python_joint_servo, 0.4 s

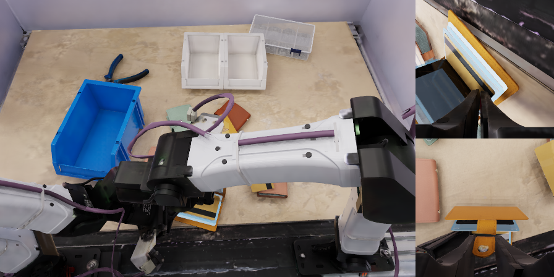R joints 79 104 81 -72 39 97, 135 -8 117, 60 -18 -78, -28 -96 1, 20. L joints -59 77 11 20 21 111, 124 33 25, 1 -75 -66, -2 66 -75, 0. Camera -119 -15 702, 53 -2 -85, -4 -100 0
right.servo_j([1.387, 1.816, 1.406, -1.252, 0.678, 1.701])
right.gripper.move(0.020)
left.servo_j([-1.033, 1.341, 0.199, 0.351, 0.365, 1.935])
left.gripper.move(0.000)

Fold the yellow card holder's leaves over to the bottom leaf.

right.servo_j([1.432, 1.834, 1.385, -1.246, 0.672, 1.759])
right.gripper.move(0.016)
left.servo_j([-1.042, 1.340, 0.209, 0.326, 0.347, 1.923])
